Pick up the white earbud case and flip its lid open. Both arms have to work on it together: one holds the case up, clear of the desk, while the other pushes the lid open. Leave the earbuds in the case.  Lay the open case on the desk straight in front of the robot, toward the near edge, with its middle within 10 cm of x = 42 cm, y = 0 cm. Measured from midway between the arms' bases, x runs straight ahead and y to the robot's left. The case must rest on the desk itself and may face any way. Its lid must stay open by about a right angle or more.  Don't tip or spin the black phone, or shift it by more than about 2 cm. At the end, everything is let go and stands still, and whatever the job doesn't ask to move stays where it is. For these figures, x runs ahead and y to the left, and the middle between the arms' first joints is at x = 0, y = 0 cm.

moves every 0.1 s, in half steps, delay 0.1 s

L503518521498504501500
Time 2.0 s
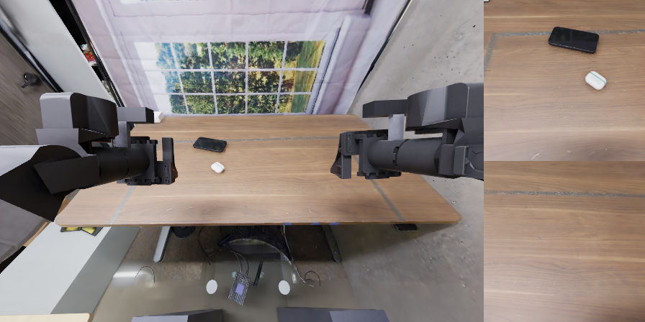C546 R570578322496567575600499507075 L450579318500566575600501499073

L506534540497508503500
L510554560493512504500
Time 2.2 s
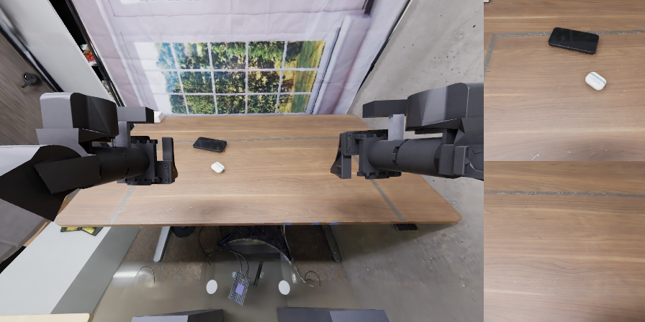C546 R570578322496567575600499507075 L450579320500566575600501498073

L514568570490518504500
L517564571490520504500
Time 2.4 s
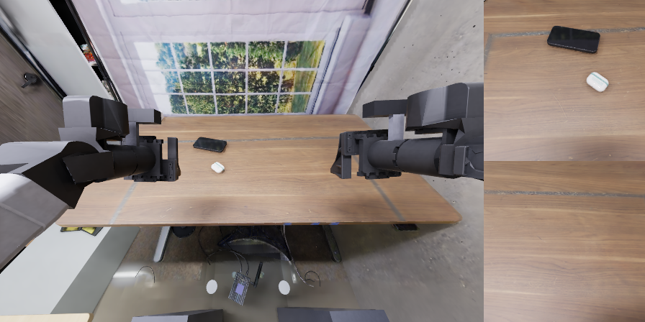C546 R570578322496567575600499507075 L450587326502570571600502495073

L521556572493526504500
L524548575495530504500
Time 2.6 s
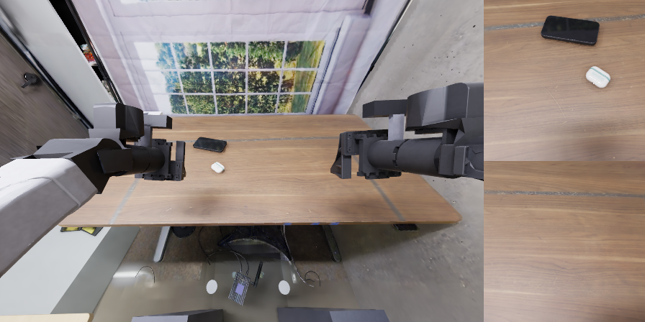C546 R570578322496567575600499507075 L451591330504572569600503492073

L526548578495532504500
L522536555497526503500
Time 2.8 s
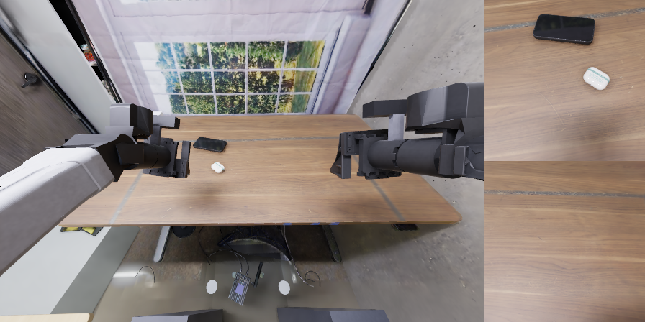C546 R570578322496567575600499507075 L451595336507573568599504485073

L524542551494530502500
L526546551493534504500
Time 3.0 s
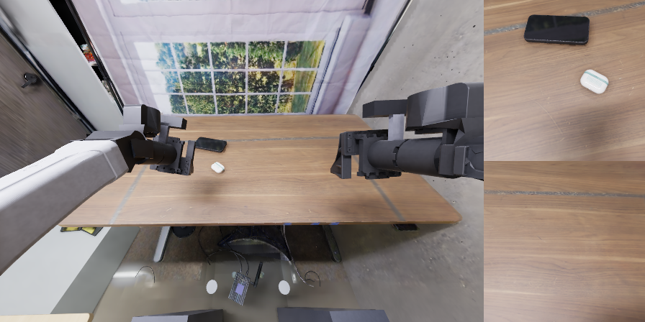C546 R570578322496567575600499507075 L453598340511575566597505478073

L527550558491536502500
L530564559487540503500
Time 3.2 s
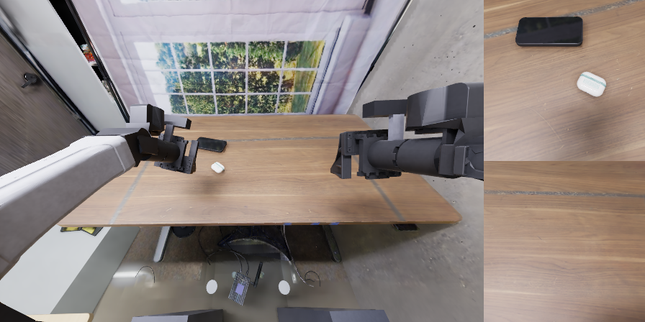C546 R570578322496567575600499507075 L454602346515576563595505470073

L533570556486544502500
L531558542486540502500
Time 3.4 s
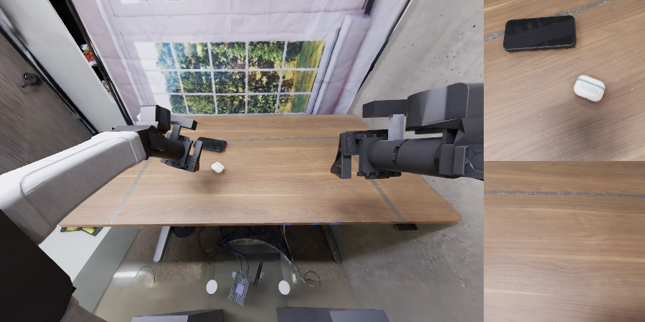C546 R570578322496567575600499507075 L455606352520577560592506462073

L535560533484540500500
L535560525483540499500
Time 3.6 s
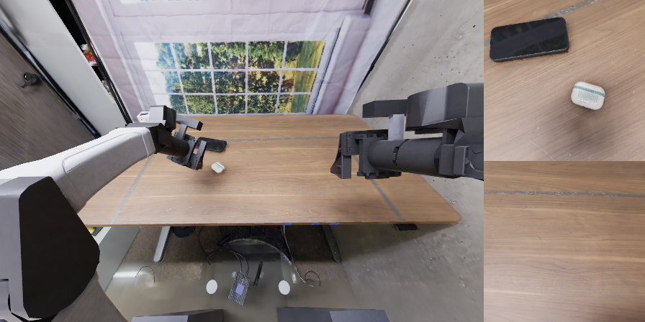C546 R570578322496567575600499507075 L456609355523578558590506456073

L534556523483538499500
L533558513483534499500
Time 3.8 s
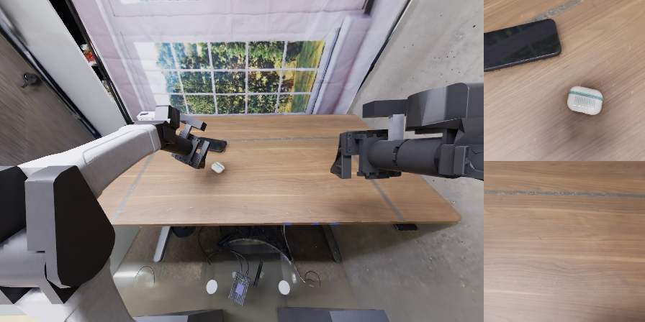C546 R570578322496567575600499507075 L457611359528579555585505448073

L531554502485528498500
L530548498485524498500
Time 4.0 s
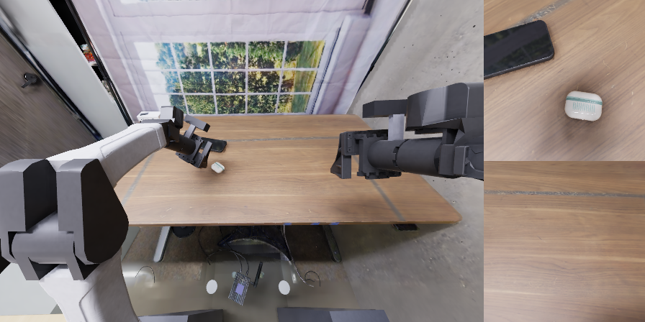C546 R570578322496567575600499507075 L459614361531580551582505443073

L527544497486522496500
L523536496487516498500
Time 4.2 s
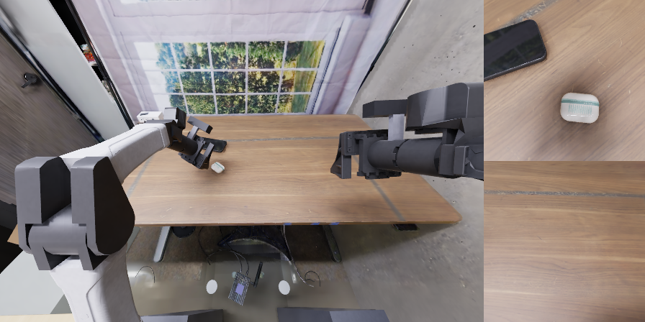C546 R570578322496567575600499507075 L460616362533581549579504439073

L520536493489514496500
L519536491487512498500
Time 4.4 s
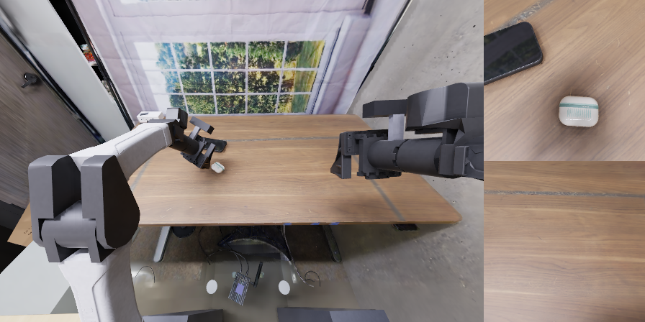C546 R570578322496567575600499507075 L461617363535581548578504437073

L522536494489512496500
L521538497489512496500
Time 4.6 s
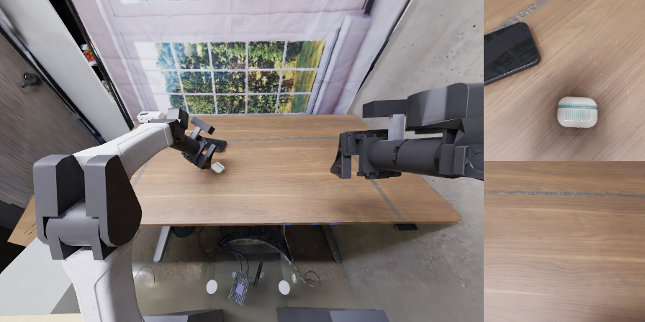C546 R570578322496567575600499507075 L461617364536581547577503436073

L520538493489512496500
L518532490489510496500
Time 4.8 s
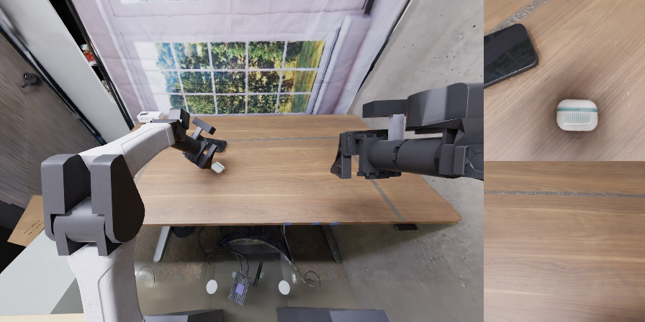C546 R570578322496567575600499507075 L462619364537581546575503434073

L515528487489508496500
L514526485490506498500
